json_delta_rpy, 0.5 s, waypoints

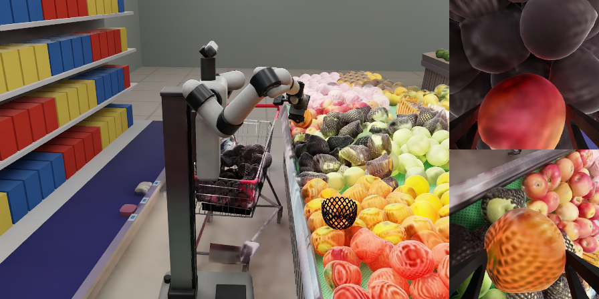R 423 132 136, 18 70 -69, 29 64 72, 75. L 19 515 -310, -5 5 -100, -56 -83 -1, 79. Base. Camera 146 -1679 628, -3 94 -34, 100 3 0

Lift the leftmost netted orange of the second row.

{"right": {"position": {"x": -0.8, "y": 3.7, "z": -1.4}, "rotation": {"roll": -0.1, "pitch": -0.4, "yaw": 1.0}, "grip": 0.72}, "left": {"position": {"x": 0.9, "y": -2.1, "z": -5.6}, "rotation": {"roll": -0.3, "pitch": -0.1, "yaw": -0.1}, "grip": 0.77}}
